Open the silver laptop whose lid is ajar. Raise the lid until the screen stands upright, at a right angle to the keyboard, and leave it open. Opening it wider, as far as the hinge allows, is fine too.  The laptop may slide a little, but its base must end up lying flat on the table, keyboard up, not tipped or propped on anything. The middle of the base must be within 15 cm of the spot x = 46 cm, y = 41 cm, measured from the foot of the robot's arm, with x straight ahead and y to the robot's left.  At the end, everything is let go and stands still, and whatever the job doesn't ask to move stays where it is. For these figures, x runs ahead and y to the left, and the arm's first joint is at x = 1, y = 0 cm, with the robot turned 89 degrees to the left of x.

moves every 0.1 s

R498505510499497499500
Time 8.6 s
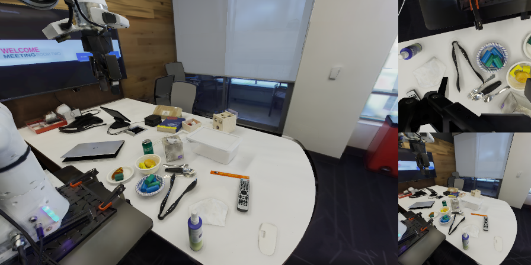C528 R429535376500600494428504570088e338473302

R495511520497494498500
R491518532496491496500
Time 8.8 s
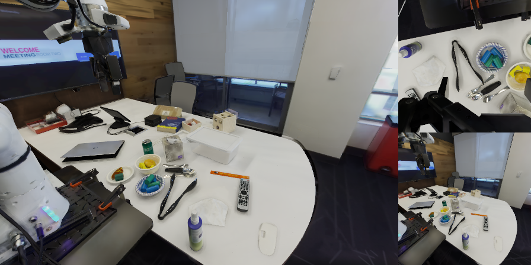C528 R429536378502600493426506567088e339473303

R488523539494489494500
R488524538495490494500
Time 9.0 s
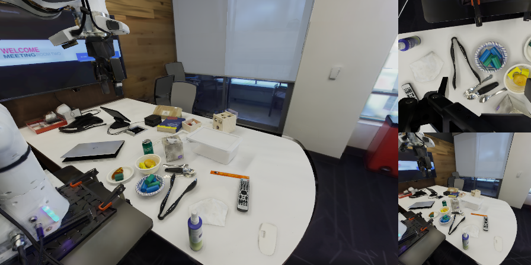C528 R427539384505599490422510562088e340471304

R487525537495490494500
R486525536495489493500
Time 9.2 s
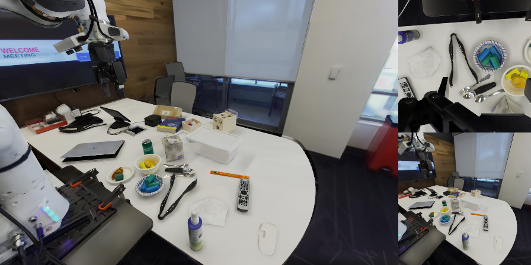C528 R425543390508599488419513557088e342470306

R485526537494489492500
R489520527496492494500
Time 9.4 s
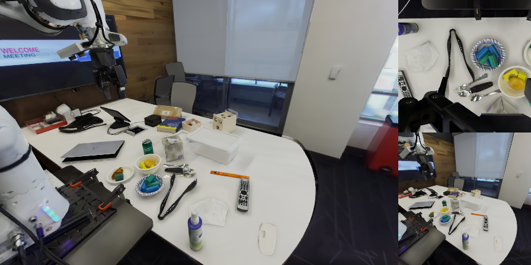C528 R422546396512598486416517552088e344468308

R489520526495491493500
R488521527496490492500
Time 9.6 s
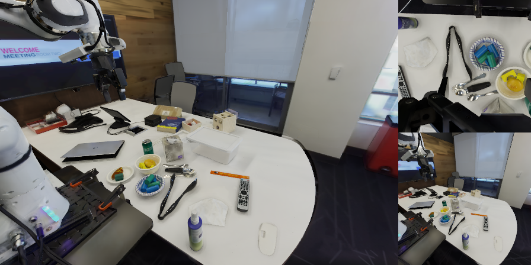C528 R420549399515598485414520548088e345467310

R485523532495488490500
R488519524496491492500
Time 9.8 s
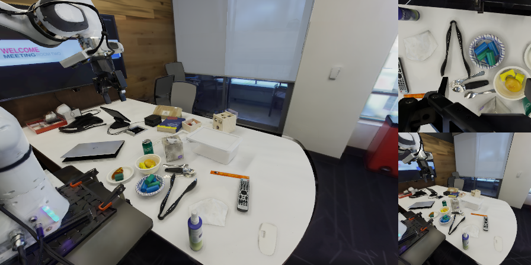C528 R418552404519597484413525542088e347466312

R487520524496490491500
R486521526496489491500
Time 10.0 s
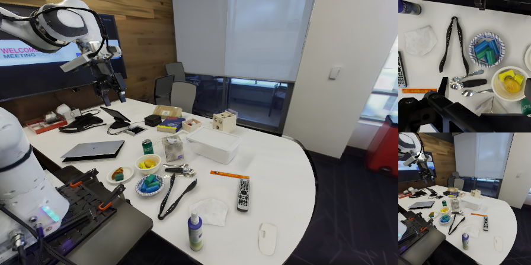C528 R415555408524596483411528536088e348465314

R483523529496487490500
R478525531496486489500
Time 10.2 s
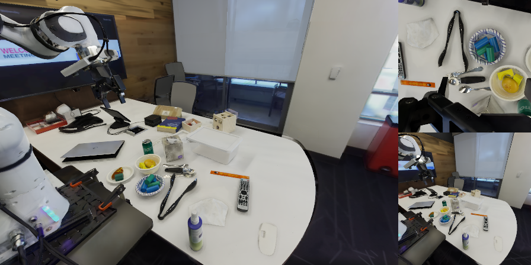C528 R412558412529594483410533530088e349464317

R477526531497485489500
R478525529497486490500
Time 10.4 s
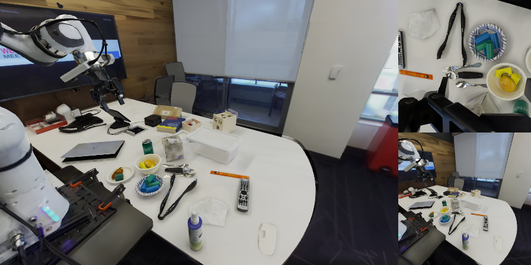C528 R409562417535592484410538522088e350463320

R477525528497485490500
R476525529498484490500
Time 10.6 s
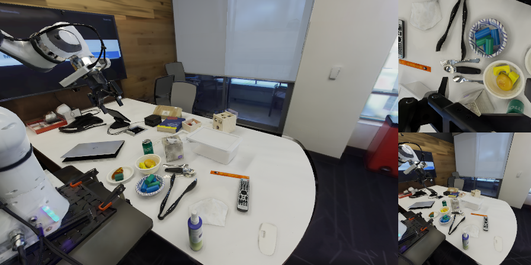C528 R405565422541590485411543514088e351462323

R476524527498485491500
R474525526499485491500
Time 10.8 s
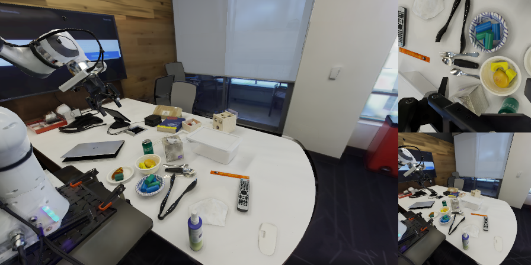C528 R401569426546588488412547506088e352461326

R472525526499484492500
R473524525499484492500
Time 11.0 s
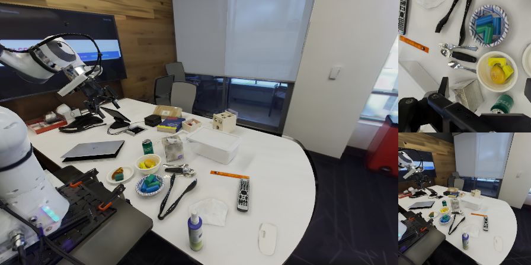C528 R397572430550586491414550498088e352460330

R471525525499484493500
R469525525499484493500
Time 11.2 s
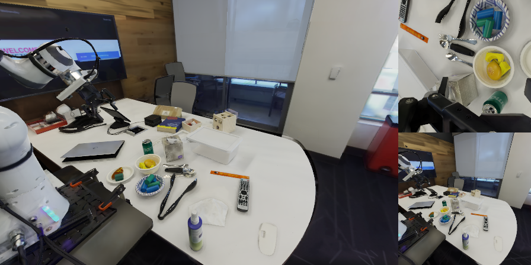C528 R392576433554584495416553490088e353460334

R469524525500484494500
R467524526500484494500
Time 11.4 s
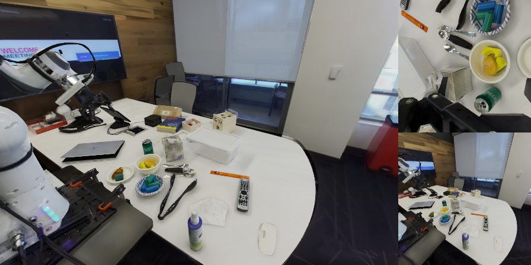C528 R388580436557582499419556483088e354459337

R466524526500483495500
R466524526500484495500
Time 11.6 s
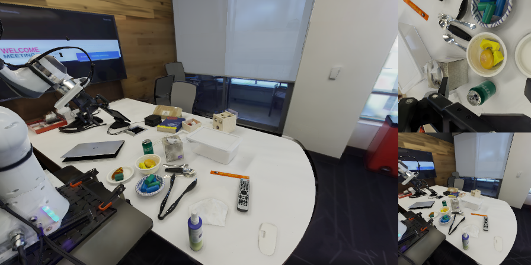C528 R383584439560580504423558475088e355459342

R464525526500484496500
R463526526500483497500
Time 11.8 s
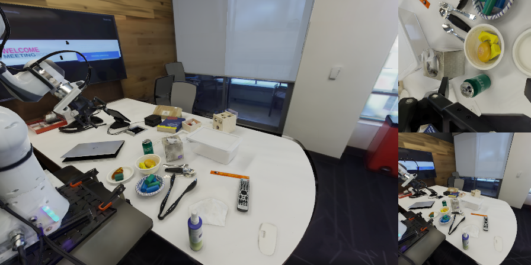C528 R378587442561579509427560468088e357459346

R462526525501483497500
R461527524501483498500
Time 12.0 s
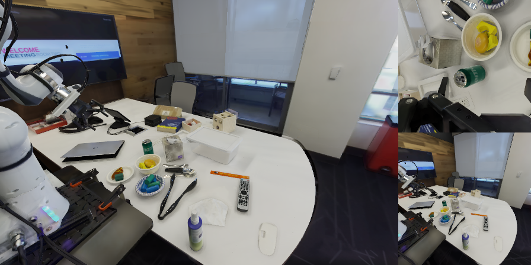C528 R373591445562577515432562461088e358460352

R459528522501483499500
R459528522500484499500
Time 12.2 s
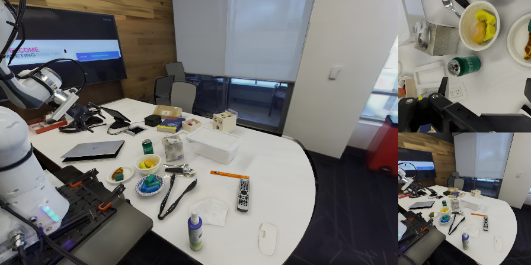C528 R367595447561577520436563455088e360461357

R458529521500483499500
R458529520500483499500
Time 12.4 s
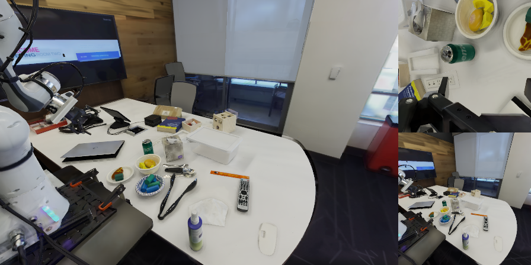C528 R361599450559577526441563449088e362462363

R459529519501484499500
R459529518501484499500
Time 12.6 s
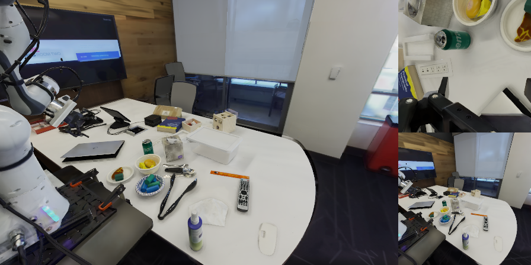C528 R355603452557576531446563444088e364464369

R459528518501484499500
R459528517501484499500
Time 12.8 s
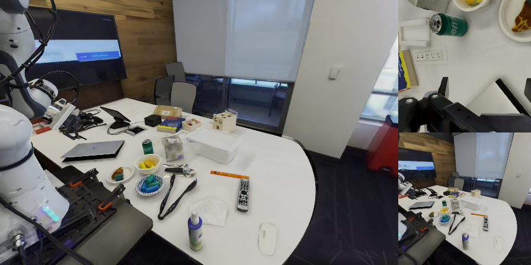C528 R349608454554576536452563439088e365466375

R459529517501484499500
R460530517502483499500
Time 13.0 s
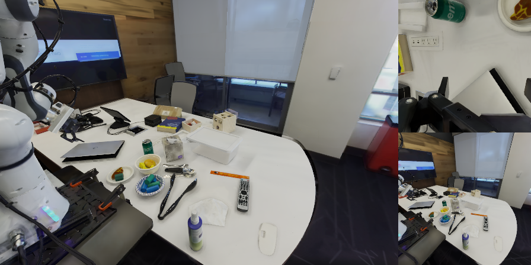C528 R343612455550576541458563435088e366469380

R461530516502483499500
R461531515502484500500
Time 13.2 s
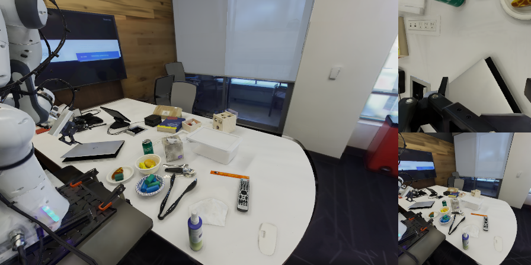C528 R338616457546576546464564432088e366472385

R460531515502484500500
R461529515502484500500
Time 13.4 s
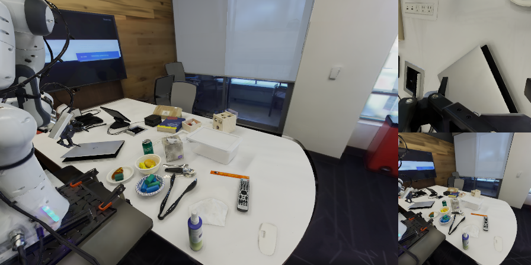C528 R332620458542576550470564429088e365476390

R460530515503483501500
R460530514503483501500
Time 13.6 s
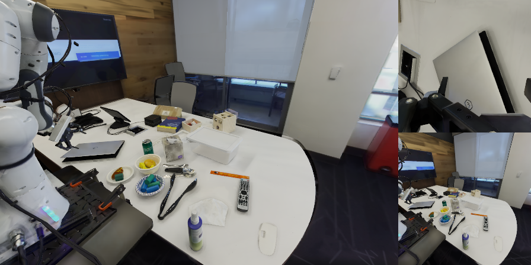C528 R326624460537575555477564427088e364480394

R462529513503484501500
R461529513504483501500
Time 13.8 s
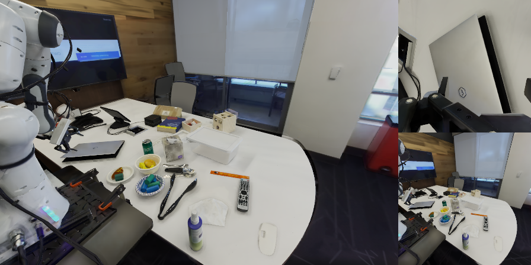C528 R320629461531575558484565425088e363483398

R460529513504483501500
R462528512504484501500
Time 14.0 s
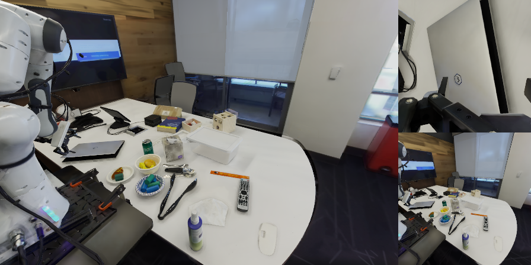C528 R315633462525574562490566425088e362487401

R465526511504485501500
R469522511504487501500
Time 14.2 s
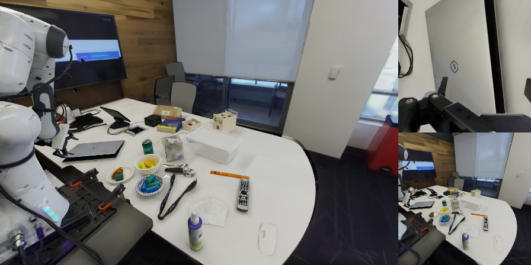C528 R310636463519574565496566425088e361491404

R473519510504489501500
R478515509504491501500
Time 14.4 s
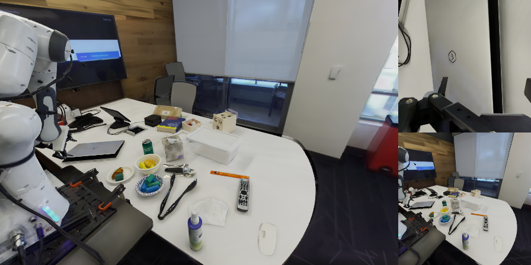C528 R306639464515573566500567426088e360494406

R484510507504494501500
R486508506503495501500
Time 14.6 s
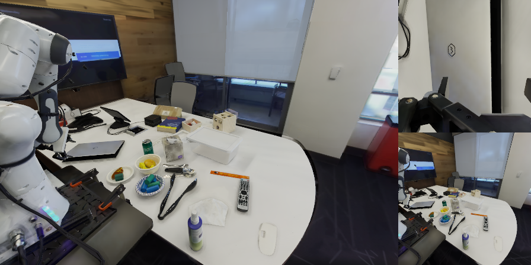C528 R304641465513573568503568427088e359496407

R488506506503495501500
R488506506503495501500
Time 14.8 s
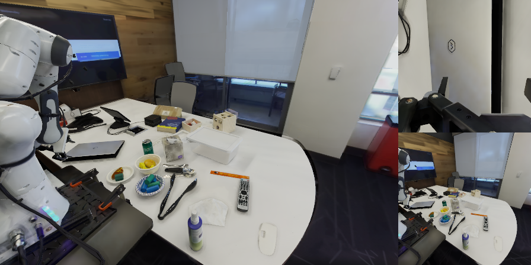C528 R303642465511572568505568427088e359497408

R489506505503495501500
R489506505503496501500
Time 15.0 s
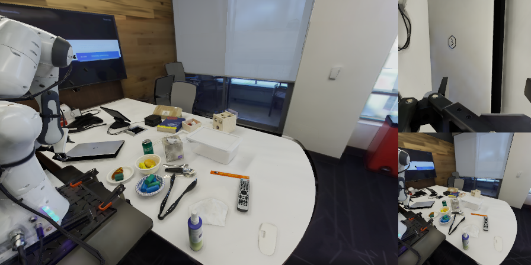C528 R302642466509572569506569428088e359498409

R488506504503496501500
R490505504503497501500
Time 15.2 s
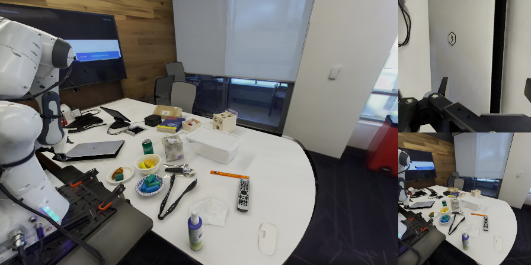C528 R300643466508571570508569428088e358498409

R493504504502498501500
R495502504
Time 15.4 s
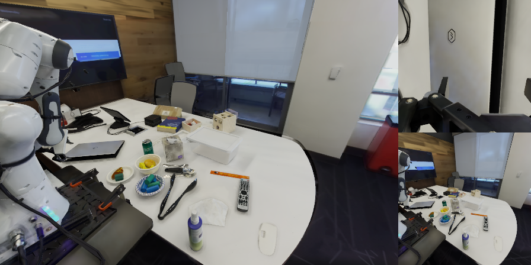C528 R299644466507571570508569428088e358499409

R497501504
R497500503
